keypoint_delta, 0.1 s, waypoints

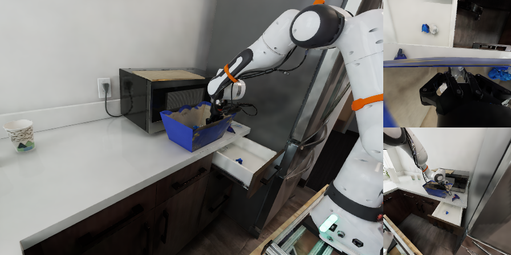R 175 451 936, -2 100 1, -67 -1 -74, 37. Camera 496, 5 43 90, 99 -13 0

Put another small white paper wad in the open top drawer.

R508400491479500471529500525
